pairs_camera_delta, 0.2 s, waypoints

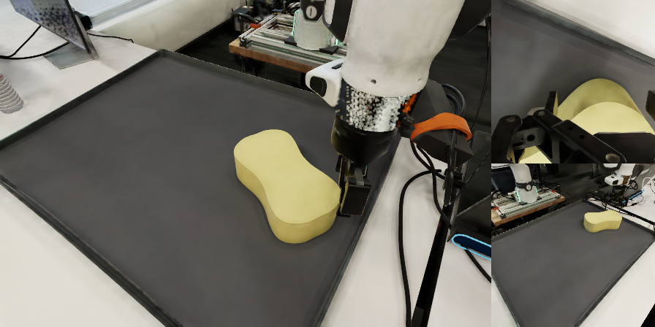R 161 48 472, 6 67 74, -19 73 -65, 89. Camera 452, -6 -68 -73

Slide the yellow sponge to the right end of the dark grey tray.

position x=-15 y=+18 z=+18 rotation rx=-1.1 ry=-1.4 rz=-1.5
